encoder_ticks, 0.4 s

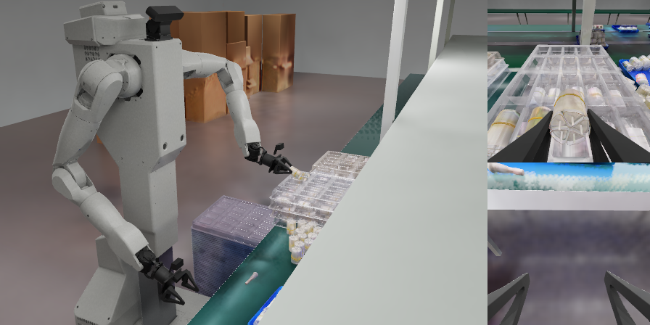R joints 31 -5 0 82 -5 16 -2, 347 -262 -53, 92 -3 -39, -3 -100 1, 89. L joints 36 81 -94 -104 70 -40 -28, 470 455 201, 97 -4 -25, -4 -100 0, 39. Torso joints -182. Base. Camera 1112 -1405 955, -40 85 -34, 90 43 0
2399,1992,2053,2981,1987,2226,2030,89,2454,2971,980,868,2849,1598,1731,39,-182,0,0,2048

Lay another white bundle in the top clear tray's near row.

2399,1992,2053,2981,1987,2226,2030,89,2404,2961,1034,886,2844,1584,1740,28,-182,0,0,2048
